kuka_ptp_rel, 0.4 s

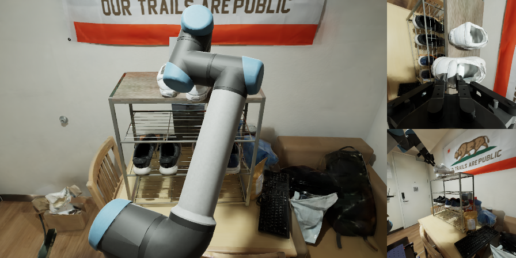R joints -206 -90 43 -83 -73 -109, 539 -35 765, 68 -1 -74, 74 -2 68, 17. Camera -298 -15 1090, 84 -1 -54, -1 -100 0

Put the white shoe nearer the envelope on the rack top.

PTP_REL {A1 2.17, A2 4.90, A3 -2.14, A4 -2.91, A5 -0.84, A6 1.49}
GRIP(0.2)
